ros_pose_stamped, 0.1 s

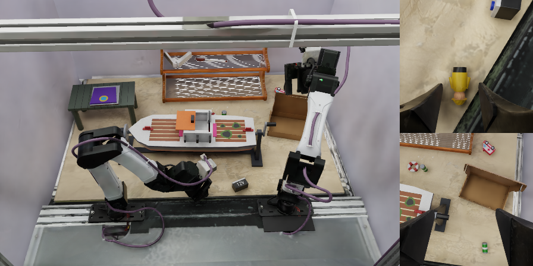R 279 -342 363, 85 12 -52, 15 -99 0, 87. L 87 -6 19, 42 -67 -62, -85 -53 1, 50. Camera -638 29 1172, 66 -2 -75, -4 -100 0
right_pose: {position: {x: 0.2790, y: -0.3419, z: 0.3629}, orientation: {x: -0.869, y: -0.064, z: -0.490, w: 0.035}}
right_gripper: {position: 0.0874}
left_pose: {position: {x: 0.0874, y: -0.0061, z: 0.0191}, orientation: {x: 0.789, y: -0.433, z: 0.381, w: 0.214}}
left_gripper: {position: 0.0496}

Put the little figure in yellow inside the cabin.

right_pose: {position: {x: 0.2790, y: -0.3416, z: 0.3632}, orientation: {x: -0.868, y: -0.065, z: -0.491, w: 0.036}}
left_pose: {position: {x: 0.0882, y: -0.0063, z: 0.0190}, orientation: {x: 0.788, y: -0.433, z: 0.382, w: 0.213}}
left_gripper: {position: 0.0463}
